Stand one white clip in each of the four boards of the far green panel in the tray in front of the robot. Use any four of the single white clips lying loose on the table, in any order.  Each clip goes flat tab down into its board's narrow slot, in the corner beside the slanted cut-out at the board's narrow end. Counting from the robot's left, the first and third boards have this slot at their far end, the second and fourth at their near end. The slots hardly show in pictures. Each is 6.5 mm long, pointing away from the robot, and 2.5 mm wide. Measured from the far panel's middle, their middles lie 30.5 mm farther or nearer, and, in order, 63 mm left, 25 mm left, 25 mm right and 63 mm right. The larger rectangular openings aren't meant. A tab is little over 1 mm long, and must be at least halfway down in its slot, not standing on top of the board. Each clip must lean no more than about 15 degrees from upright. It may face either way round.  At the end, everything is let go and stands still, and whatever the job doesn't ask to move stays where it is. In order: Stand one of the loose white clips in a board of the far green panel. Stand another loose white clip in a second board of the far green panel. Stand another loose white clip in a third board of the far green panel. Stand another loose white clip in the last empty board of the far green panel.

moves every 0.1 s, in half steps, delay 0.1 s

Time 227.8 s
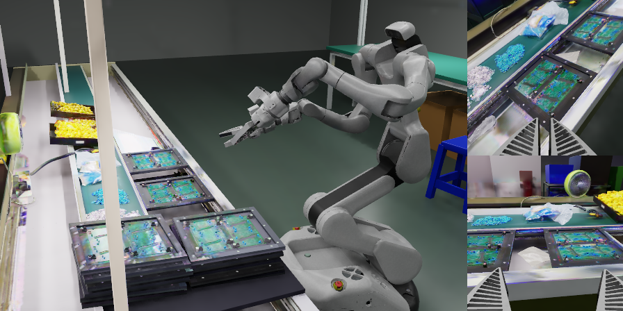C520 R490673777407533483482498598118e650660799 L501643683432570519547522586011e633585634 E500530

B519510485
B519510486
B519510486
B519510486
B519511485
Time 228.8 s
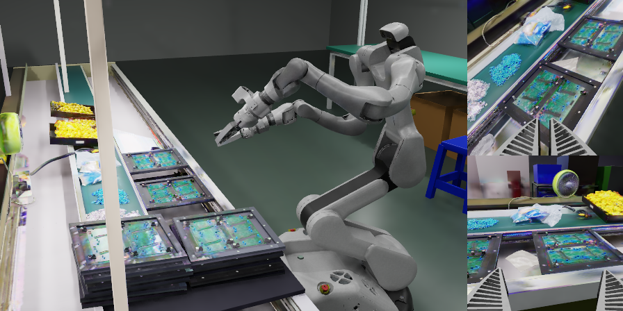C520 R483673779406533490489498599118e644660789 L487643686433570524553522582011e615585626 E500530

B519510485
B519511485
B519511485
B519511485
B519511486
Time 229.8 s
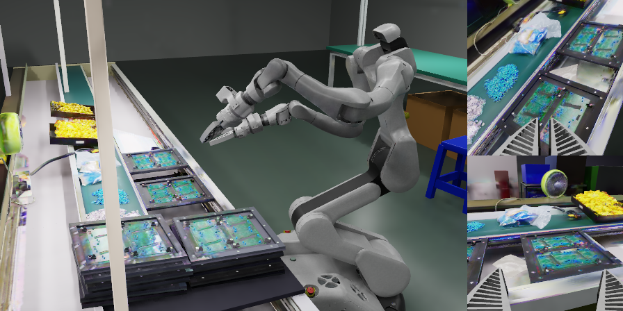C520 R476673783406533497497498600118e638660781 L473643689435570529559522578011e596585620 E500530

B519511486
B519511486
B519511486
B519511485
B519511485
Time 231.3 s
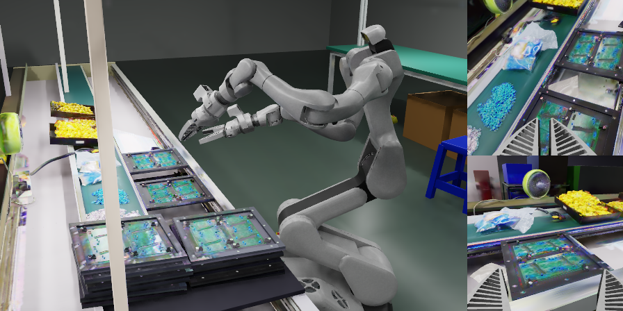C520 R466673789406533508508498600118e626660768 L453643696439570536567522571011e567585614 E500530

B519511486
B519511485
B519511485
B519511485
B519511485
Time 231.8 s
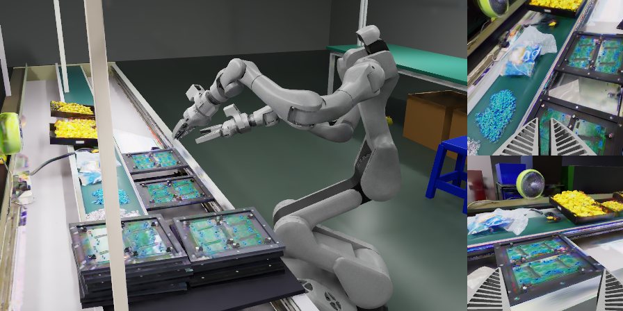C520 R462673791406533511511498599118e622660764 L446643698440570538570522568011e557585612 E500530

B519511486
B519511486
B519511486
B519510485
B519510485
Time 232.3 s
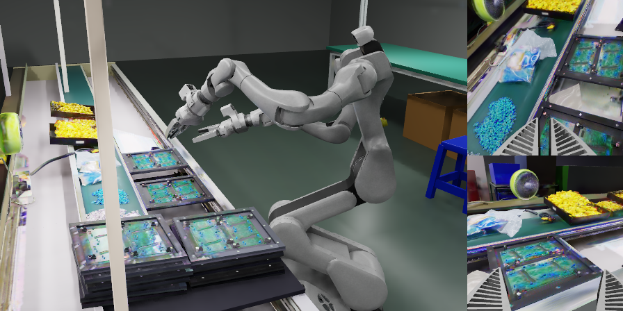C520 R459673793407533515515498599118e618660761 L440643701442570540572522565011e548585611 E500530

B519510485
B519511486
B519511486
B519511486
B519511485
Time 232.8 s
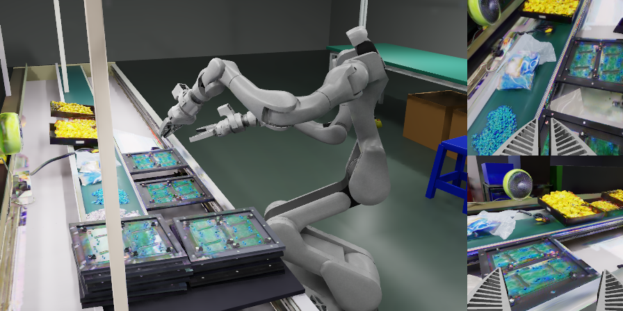C520 R456673795407533518519498598118e614660757 L433643704443571542575522563011e538585610 E500530

B519511485
B519511485
B519511485
B519511486
B519511486
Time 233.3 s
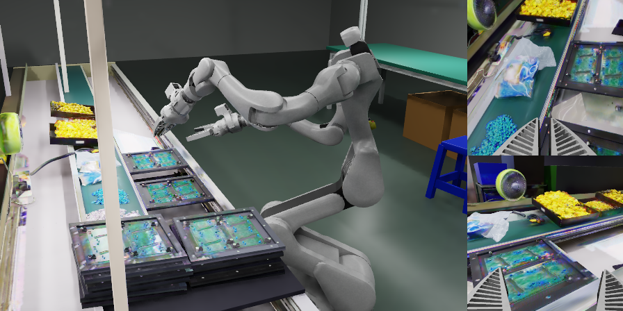C520 R453673798408533522522498597118e609660754 L427643708445571545577522560011e528585610 E500530

B519511486
B519511485
B519511485
B518510485
B519510486
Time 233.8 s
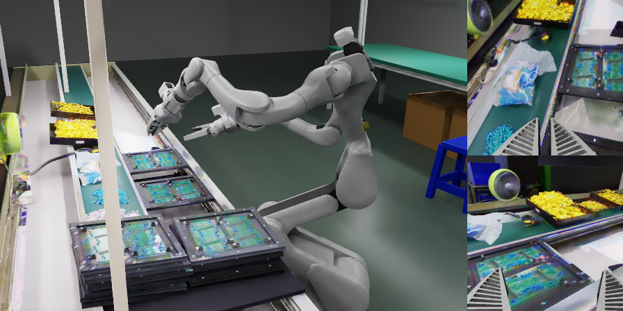C520 R450673800409533525526498597118e605660750 L420643711447571547579522557011e518585609 E500530

B519510486
B519510486
B519510485
B519510485
B519509485
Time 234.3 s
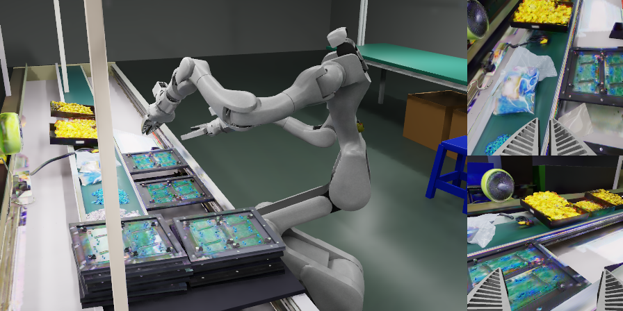C520 R448673803410533529530498595118e600660747 L415643715448571549581522554011e508585609 E500530

B520509486
B520509486
B520509486
B520509485
B520509485
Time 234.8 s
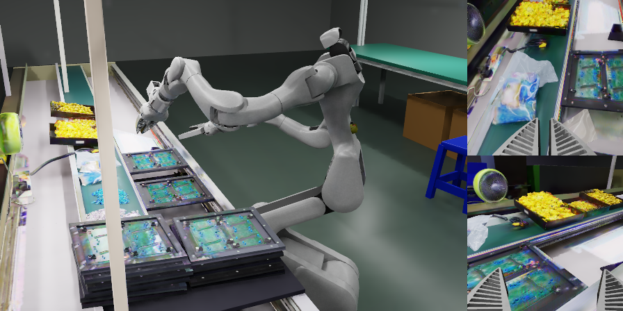C520 R445673805411533532533498594118e595660744 L409643718450571550583522551011e498585610 E500530

B520509485
B520509485
B520509486
B520509486
B520509486
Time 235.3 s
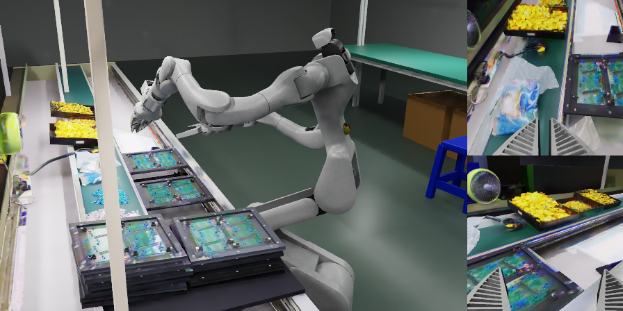C520 R443673808412533535537498593118e590660741 L403643723452571552585522548011e488585611 E500530

B520509485
B520509485
B520509485
B516506490
B511504494
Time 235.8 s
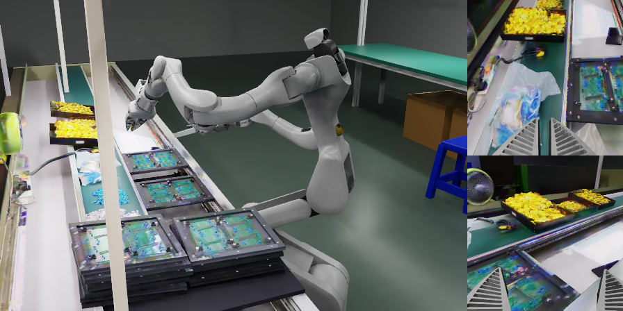C520 R440673811414533538540498592118e586660739 L398643727454571554587522545011e480585612 E500530

B507502497
hold
hold
hold
L502500499e499494503
L503500497496502500500e499488503
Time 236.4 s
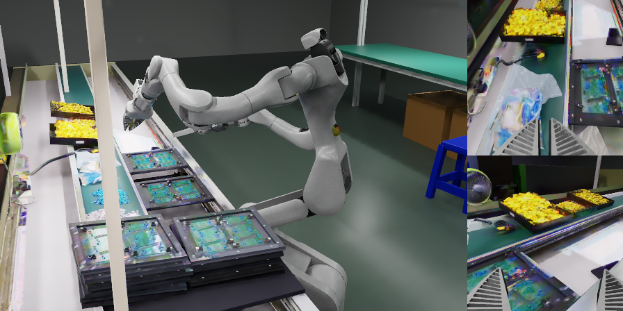C520 R439673811414533539540498591118e584660738 L397644727455571554587522544011e477584612 E500530

L502496493494502500500e497480503
L505498490492502501500e498470501
L507500484490502502500e500462500
L501494476488500502500e501454497
L500490468488500502500e503448497
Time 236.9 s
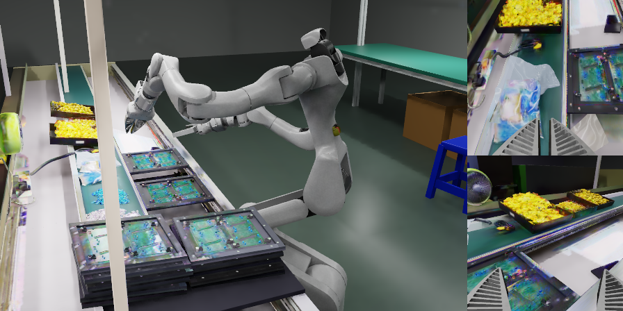C520 R439673811414533539540498591118e584660738 L399646724456576548588525540011e477577613 E500530

L498490456486498503500e506442493
L495490442486496501500e510436492
L492486430486494501500e515434490
L490484418486490501500e520434486
L492484409485488499500e523434482
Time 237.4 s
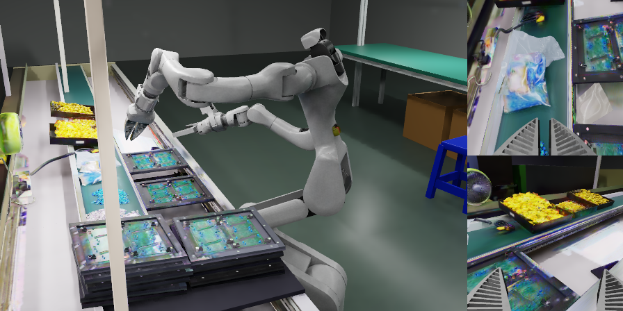C520 R439673811414533539540498591118e584660738 L400650708456583535587529539011e479563611 E500530

L495482399487486499500e528436478
L500482389489482498500e535440474
L503480387490480497500e538444470
L508480389493478494500e542450469
L517484390497476493500e543456466
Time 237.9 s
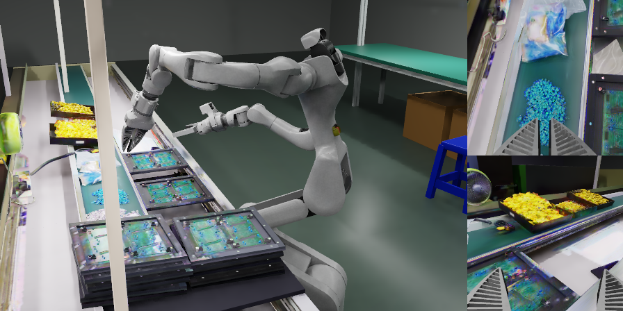C520 R439673811414533539540498591118e584660738 L404652680458589518582529549011e487550605 E500530

L526488391499476492500e546464463
L531488404501476491500e547470460
L538490416503478492500e546478463
L546500424505478490500e545484461
L548498442509478490500e544490464
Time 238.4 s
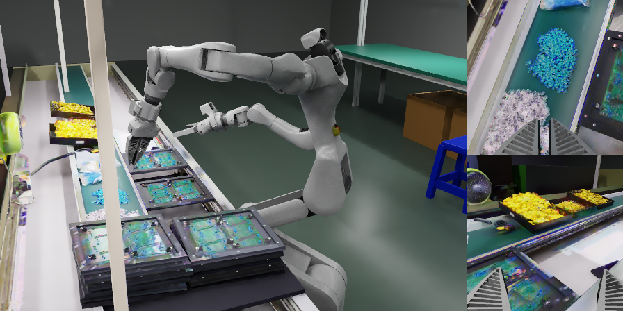C520 R439673811414533539541498591118e584660738 L415655654467594508574520564011e496544597 E500530

L551502454511480489500e540496465
L549504470511482489500e537500468
L547504482512484491500e532504472
L546508486509486490500e529506476
L538504498510490492500e525508477
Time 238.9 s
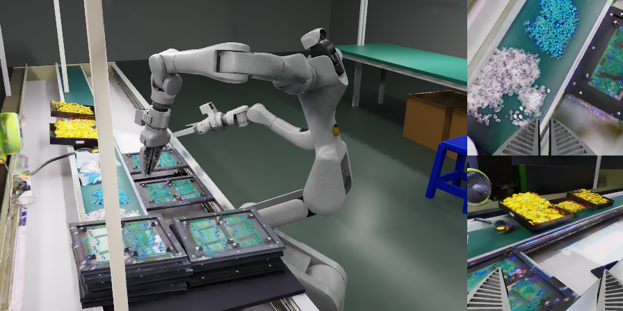C520 R439673811414533539540498591118e584660738 L430659645476597511564507576011e505544589 E500530

L537508496510492492500e521508481
L532508500508494493500e518508485
L519498510507496497500e513504489
L515502505e506504493
L504498505e503502497
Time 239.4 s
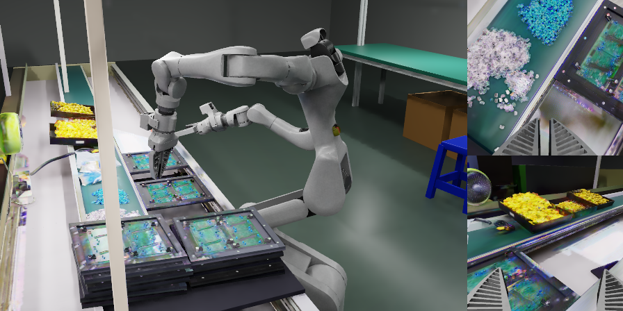C520 R439673811414533539540498591118e584660738 L437661643481597514561500579011e508545586 E500530

L500498504
hold
hold
hold
L497510497498504494513
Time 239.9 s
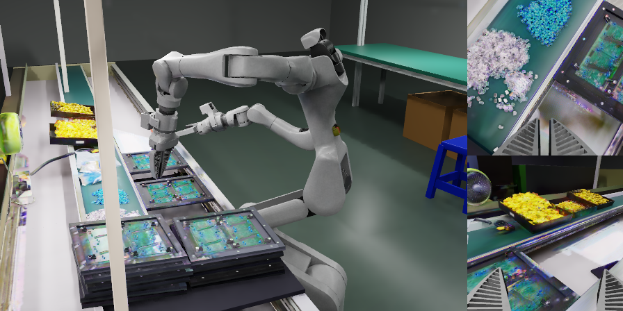C520 R439673811414533539540498591118e584660738 L437661644481597515561500579011e508545587 E500530

L494518490495512491513
L491544467491514488507
L493562455490514487500
L498546468494508490500
L495544472495508493492
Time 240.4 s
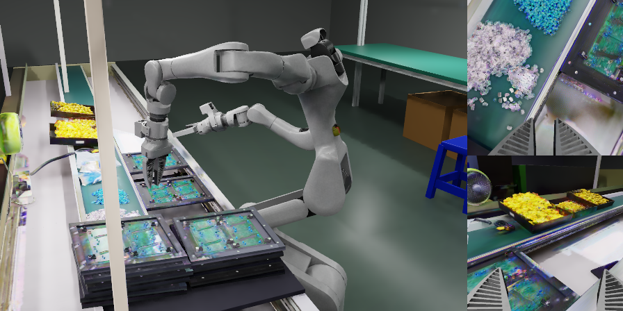C520 R439673811414533539540498591118e584660738 L434669638489599511568499573023e501544592 E500530

L486550465493512494492
L490546469493510494495
L490548468493508494500
L485554461493510492500
L489548466495510491500
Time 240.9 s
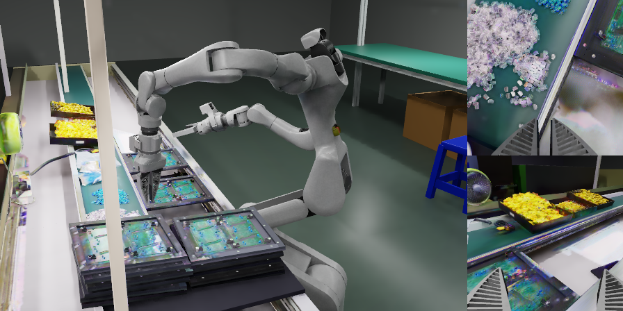C520 R439673811414533539540498591118e584660738 L430680630494600507575500567014e495546598 E500530

L491546467493510494500e472528515
L491546467493510494500e474532510
L501548470495508491500
L502530482496504495500
L496518491494508496500
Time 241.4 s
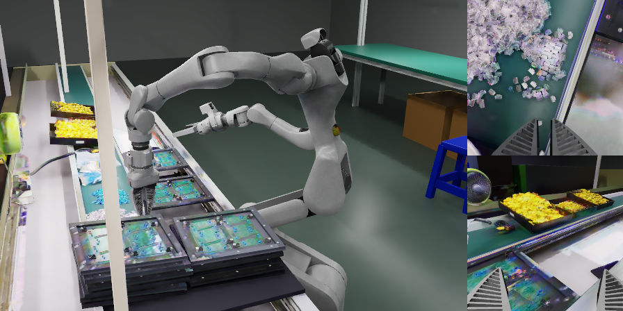C520 R439673811414533539541498591118e584660738 L428690623499600502579499561014e488550603 E500530

L494518490492512495500e477516524
L495514491494510496500e484516513
L508520493498504494500
L507520495
L501518502
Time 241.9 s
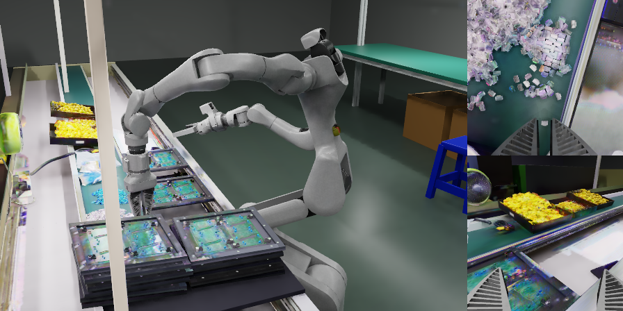C520 R439673811414533539541498591118e584660738 L427694621502600499583499556014e485552606 E500530

L501510502
L498508501
L499508503
L499510503e500512494
L499510503e500512494
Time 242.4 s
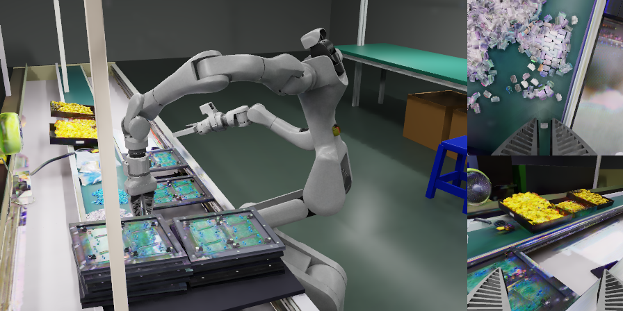C520 R439673811414533539541498591118e584660738 L426695622501600499583499555014e484554606 E500530

L507516495
L505510496
hold
hold
hold
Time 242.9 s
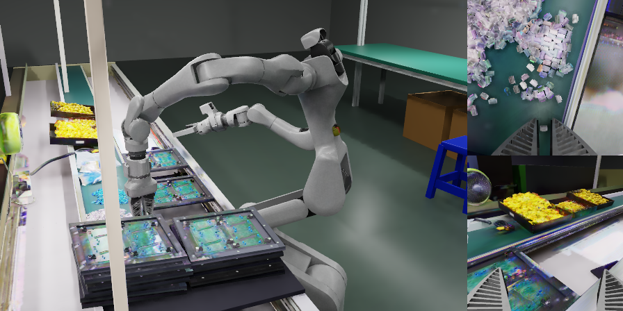C520 R439673811414533539541498591118e584660738 L427697621502600499583499556014e484556606 E500530

hold
L498502501
L500504500
L500506500
L500506500
L500504500
L501504502
hold
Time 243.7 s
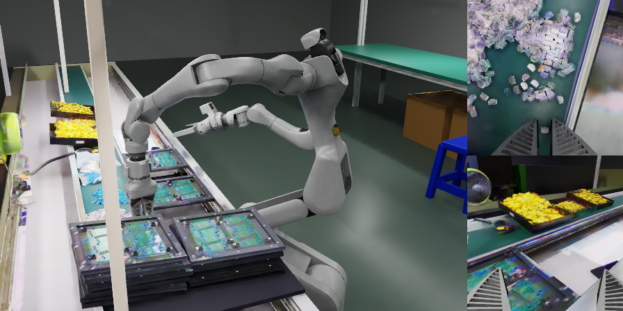C520 R439673811414533539541498591118e584660738 L427698621502600499583499556014e484556606 E500530

L501504502
L503506501
L503506501
L503506501500500500486
L503506501500500500486
L505504502500500500494
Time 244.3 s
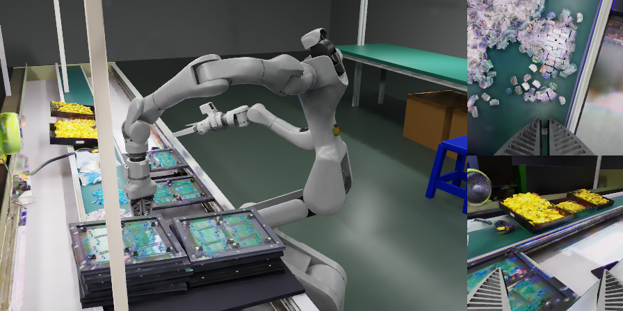C520 R439673811414533539540498591118e584660738 L426699621501600499583500556007e484556606 E500530

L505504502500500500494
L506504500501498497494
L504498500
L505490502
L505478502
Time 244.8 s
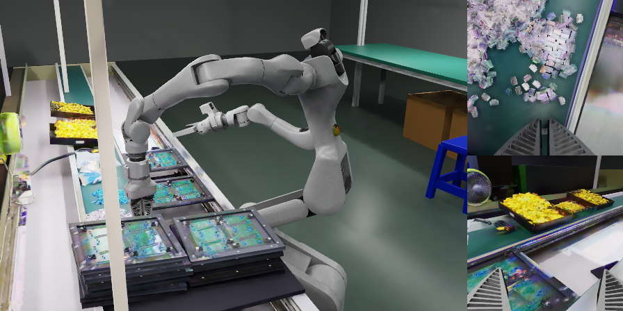C520 R440673811414533539541498591118e584660738 L426698621501600499583499556007e484556605 E500530

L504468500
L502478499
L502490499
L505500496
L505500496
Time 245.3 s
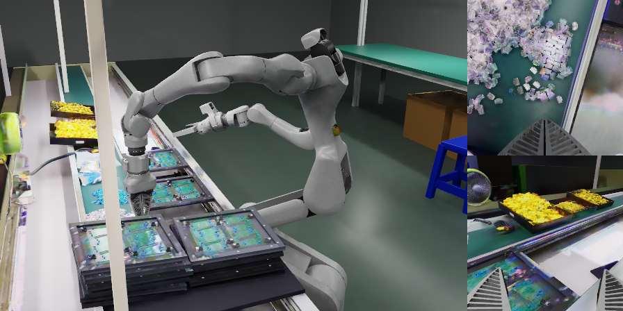C520 R440673811414533539541498591118e584660738 L426694621501600499583499556000e485554605 E500530

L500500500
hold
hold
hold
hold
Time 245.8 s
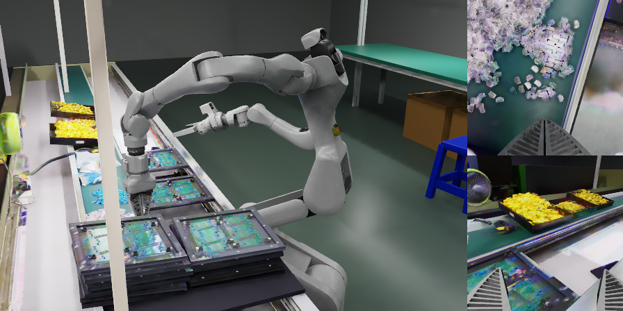C520 R440673811414533539541498591118e584660738 L426694621502600499583499556000e485554605 E500530

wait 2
L500500500501500502540
L500500500501500502540
L499500498500500500538
L500502496500500500515
L501502497500500500507
hold
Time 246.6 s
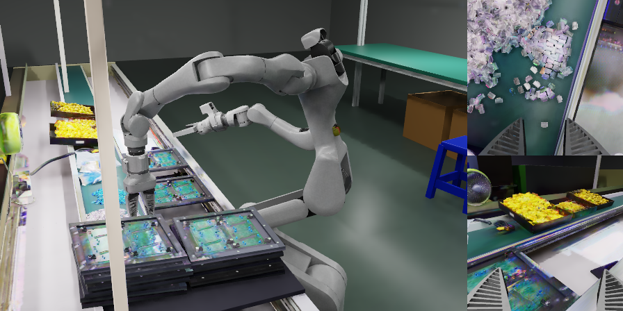C520 R440673811414533539541498591118e584660738 L426694621502600500583499556049e485554605 E500530

hold
hold
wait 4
L500508500500500500466
L502516499498500501466
L504520499499500498483
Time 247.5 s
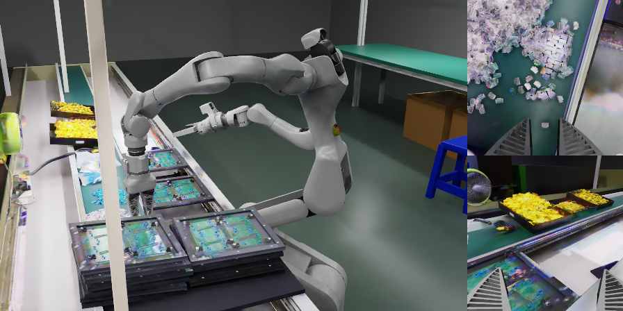C520 R440673811414533539541498591118e584660738 L426695621501600499583500556011e485554605 E500530

L503516503
L501512504
L502510506
L502508506
L501506504
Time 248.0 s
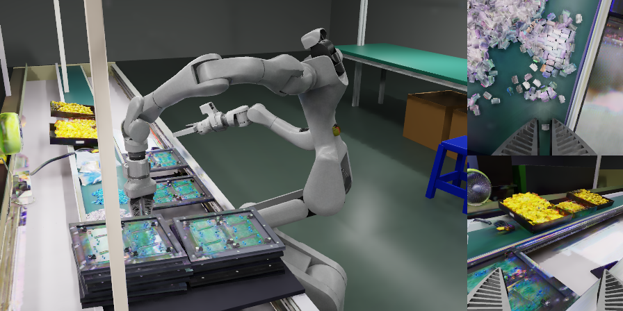C520 R440673811414533539541498591118e584660738 L426698620502600499583499556014e484556606 E500530

L500504504
L500504504
L500504504
L500504504
L500504504
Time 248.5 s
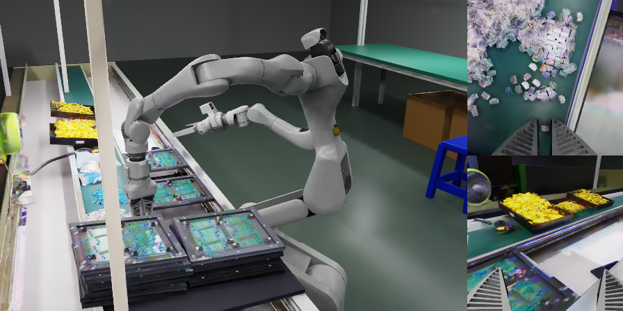C520 R439673811414533539540498591118e584660738 L427698620502600499583499556014e484556606 E500530

L500504504
L500506504
L501506502
L501506502
L501504502
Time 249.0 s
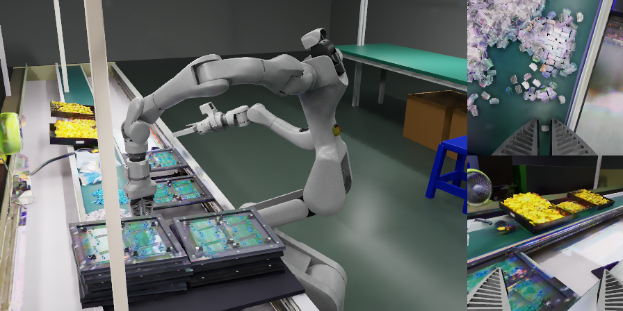C520 R439672811414533539540498592118e584660738 L427698620502600499583499556014e484556606 E500530

L501504502
L501504502
L501504502
L503506501
L503504501
L501504502
L501504502
L501504502
L501506502
L501506502
L500496504
L499488509
L498492507
L501500504
L503504503
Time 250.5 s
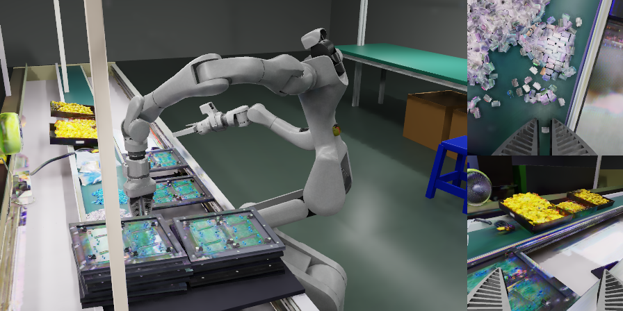C520 R439672811414533539540498591118e584660738 L426697621501600499583499556014e484556606 E500530

L503504503
L501504504
L499504503
L499504503
L500504504
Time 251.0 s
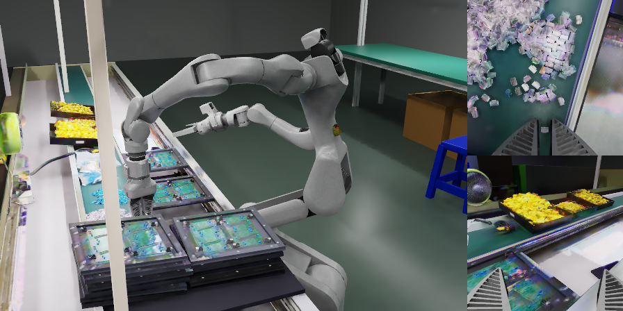C520 R439672811414533539540498591118e584660738 L426698621502600499583499556014e484556606 E500530

L500502504
L500502504
L500502504500500500486
L500502504500500500486
L500502506500500500494
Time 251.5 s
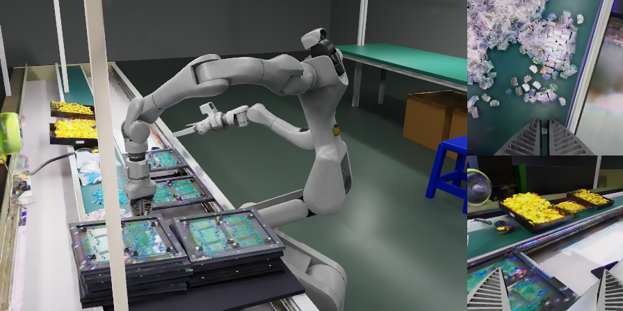C520 R439673811414533539540498591118e584660738 L426699621501600499583499556007e484556606 E500530

L501502504500500500494
L501502504500500500494
L501494504
L501488502
L500476500
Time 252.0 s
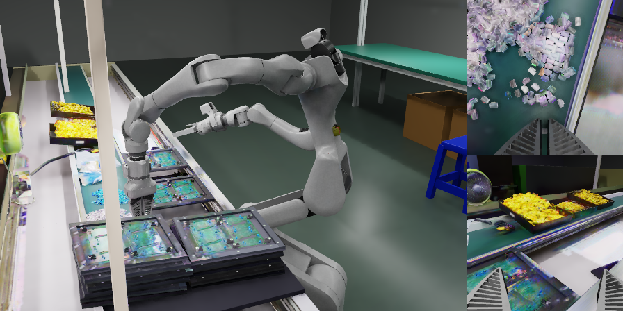C520 R439673811414533539540498591118e584660738 L426697622501600499583500556007e484556606 E500530

L503470497
L502478499
L502492499
L503500497
L503502497
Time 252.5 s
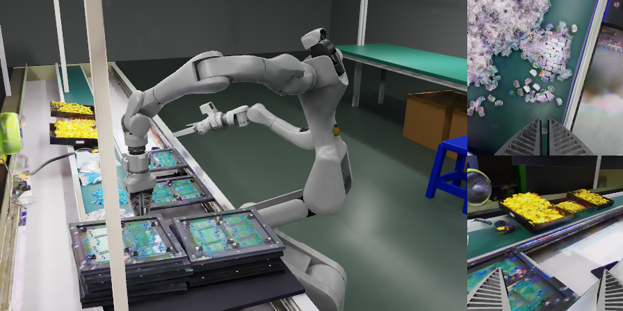C520 R439673811414533539540498591118e584660738 L426694622501600499583500556007e485554605 E500530

L503502497
L503500497
L503500497
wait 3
L501490513508504505494
L501478525514506509494
L499478558520506512494
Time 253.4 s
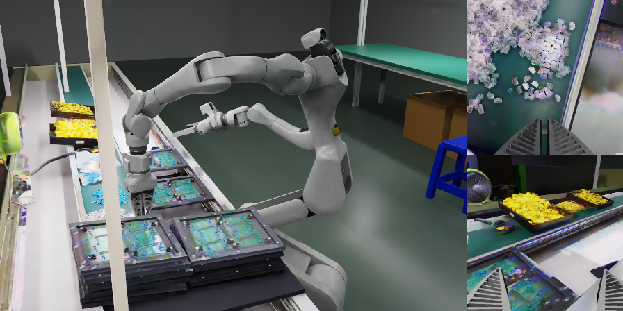C520 R440673811414533539541498591118e584660738 L427692623499600503584499554007e487554602 E500530

L496488577520506512494
L496496562514506508494
L496496562512506508494
L496496572513504510494
L498496572514504508494
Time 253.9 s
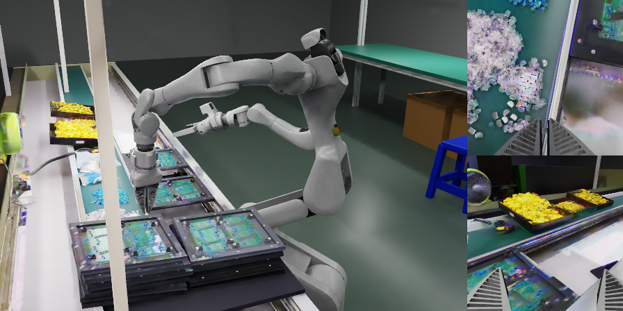C520 R440673811414533539541498591118e584660738 L427690639491599515586500550007e492555596 E500530

L499498569514506508494e499496503
L501500575514506508494e498496505
L495494571512506508494
L495496571512504508494
L501500575514504508494
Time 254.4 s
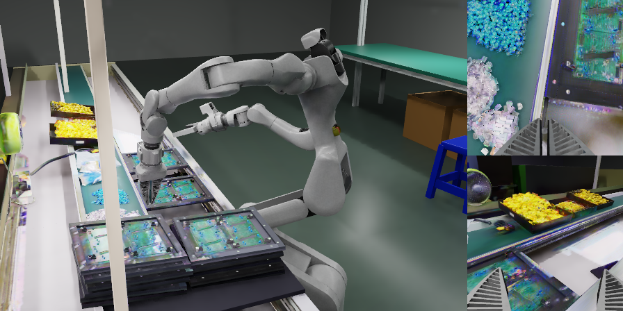C520 R440673811414533539541498591118e584660738 L427690655487596526588500547007e492555596 E500530

L503500568513506506494
L503500568513506506494
L501500575516504507494
L501500568514504508494e487496516
L503500568513504506494e485494521
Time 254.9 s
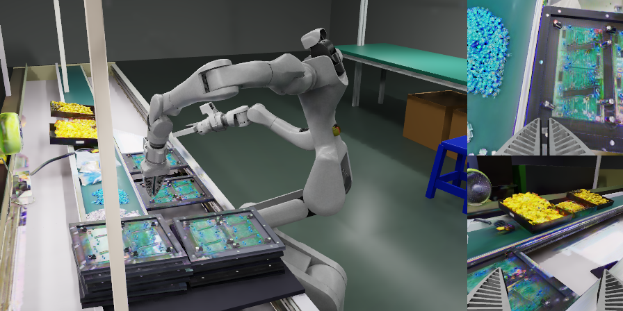C520 R440673811414533539541498591118e584660738 L429691672483591537590499543007e490557597 E500530

L496492577514506508494
L497496570514506508494
L505502567513506506494
L503500574513506506494
L503502568513504506494
